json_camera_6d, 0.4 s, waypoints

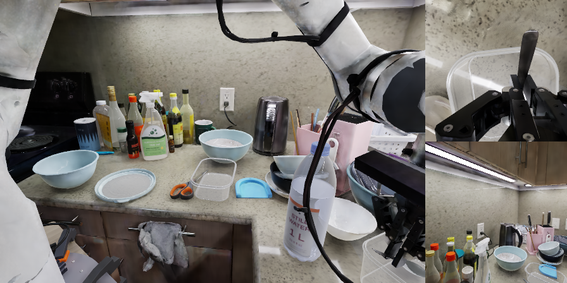R 313 195 375, -9 92 38, -30 -39 87, 10. Camera 400, 0 -93 -36
{"arm": {"position": [0.313, 0.195, 0.375], "rotation": [-0.951, 0.035, -0.308, -0.297, -0.390, 0.871], "gripper": 0.010}}

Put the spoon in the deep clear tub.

{"arm": {"position": [0.320, 0.205, 0.381], "rotation": [-0.947, 0.048, -0.319, -0.312, -0.384, 0.869], "gripper": 0.000}}
